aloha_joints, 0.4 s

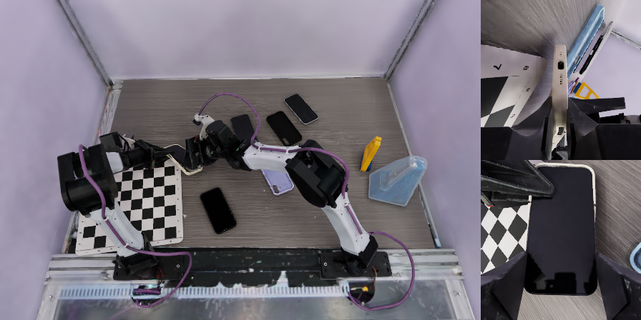R joints 51 129 90 8 -13 27, 339 191 62, 35 79 -51, 63 -60 -50, 72. L joints 20 107 47 6 52 -56, 375 276 45, 59 -62 -51, 52 -19 83, 12. Camera -162 16 953, 48 1 -87, -1 -100 -2
[0.343, 1.875, 0.812, 0.103, 0.901, -0.970, 0.13, 0.883, 2.257, 1.564, 0.145, -0.231, 0.467, 0.80]

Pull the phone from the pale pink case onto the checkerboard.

[0.341, 1.876, 0.819, 0.091, 0.904, -0.977, 0.39, 0.885, 2.256, 1.561, 0.137, -0.229, 0.478, 0.65]
